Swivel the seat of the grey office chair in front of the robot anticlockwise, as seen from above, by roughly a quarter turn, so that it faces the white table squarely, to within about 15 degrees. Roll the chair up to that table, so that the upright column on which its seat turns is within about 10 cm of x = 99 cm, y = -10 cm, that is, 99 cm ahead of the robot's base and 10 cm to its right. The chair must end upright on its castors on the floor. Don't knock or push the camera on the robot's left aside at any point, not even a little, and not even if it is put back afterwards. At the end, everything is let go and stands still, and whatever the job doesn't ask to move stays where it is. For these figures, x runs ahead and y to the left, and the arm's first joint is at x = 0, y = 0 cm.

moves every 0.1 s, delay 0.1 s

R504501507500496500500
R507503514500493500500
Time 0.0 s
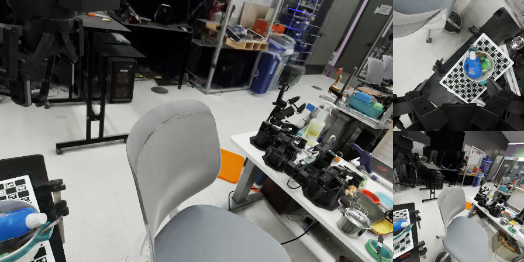C530 R456550335497600501482500402085

R515505527500485500500
R521508539500479500500
R529512554500471499500
R536515567500465499500
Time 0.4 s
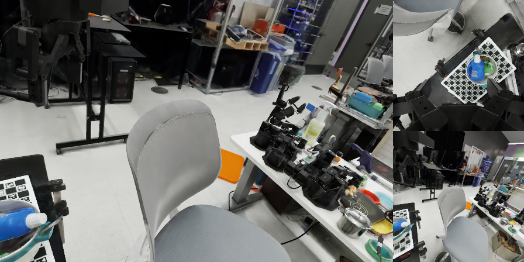C530 R459551340497600501492500400085

R540518576500460499500
R543520582500457499500
R544523585500455499500
R545524586501454499500
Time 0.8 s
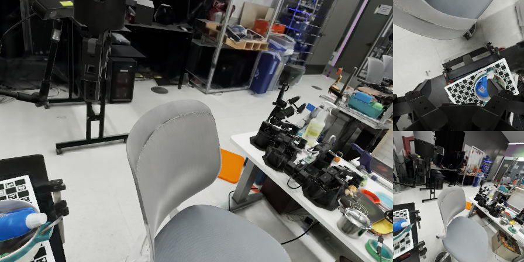C530 R469554357498600500523500403085

R545526587501454499500
R545527587500454499500
R544529586500454499500
R544530586500454499500
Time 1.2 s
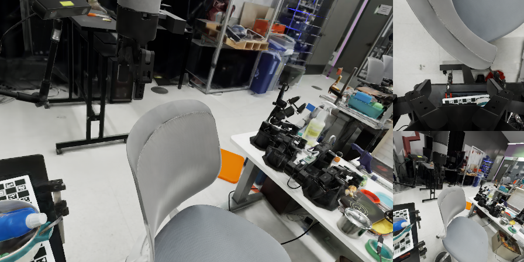C530 R480560377499600500558501418085

R540529579500457500500
R536527572500461500500
R529523559500468500500
R524520547500474500500
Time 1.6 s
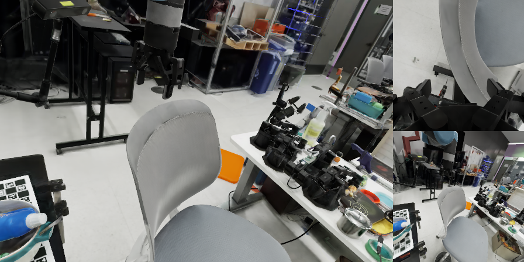C530 R490566397500600500583500444085

R516514532500483500500
R509510520500489500500
R505506511500494500500
R502504506500497500500
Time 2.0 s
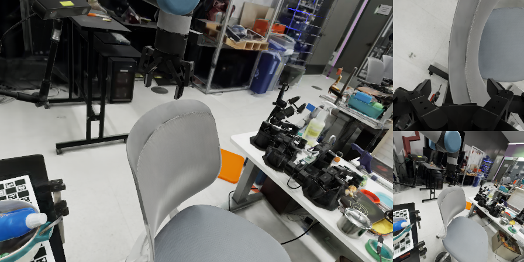C530 R494569405500600500591500459085

R500503503
R499503502
R499502501
hold
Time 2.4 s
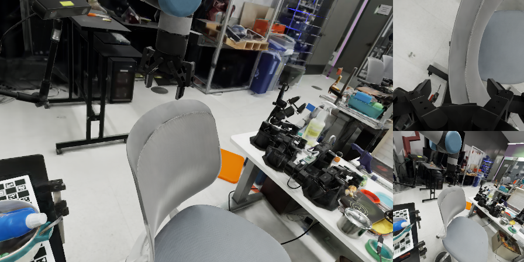C530 R495570406500600500592500460085

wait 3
R502511503
R505522507500502500500
R505538506
R503550505
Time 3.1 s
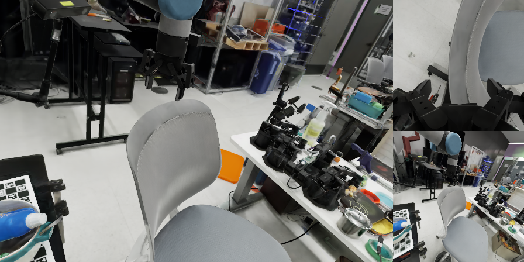C530 R495572407500600500592500460085

R501554503
R500554501
R499546500
R499539499
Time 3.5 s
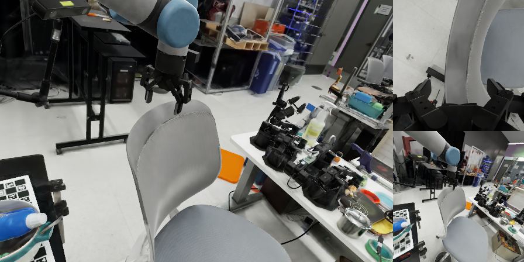C530 R496584409500600500591500459085

R499527499500500501460
R499517499500500501460
R499510499500500501460
R499506499
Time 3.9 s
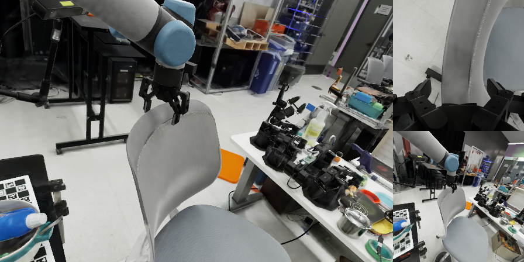C530 R496591409500600500591500459080

R499504498499500500460
R499503498499500500474
R500502498499500500489
R500501499500500500489
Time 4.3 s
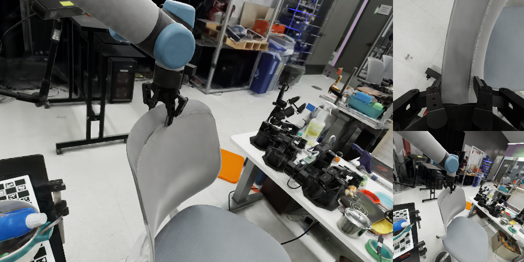C530 R496592408500600500591500459042

R500500500500500500495
R500498499
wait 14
R497498493500497500500
R494498486500494500500
R490498473500488500500
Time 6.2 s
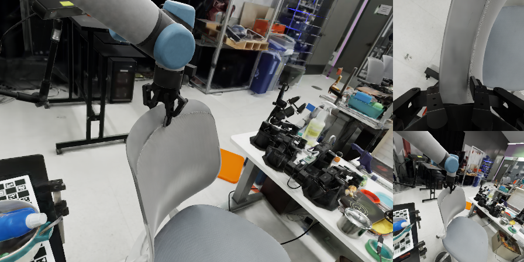C530 R496592408500600500592500460034

R486498461500483500500
R485498443500476500500
R486498430500471500500
R493498418500467500500
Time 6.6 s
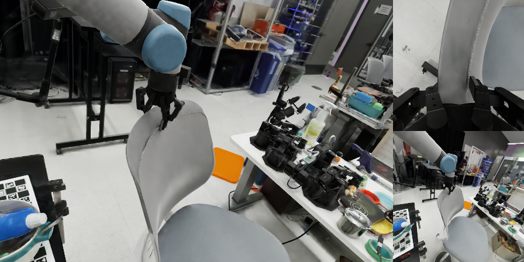C530 R493592400500600500596500472034

R500497411500464500500
R514496408501463500500
R525495407501463499500
R541494409501462499514
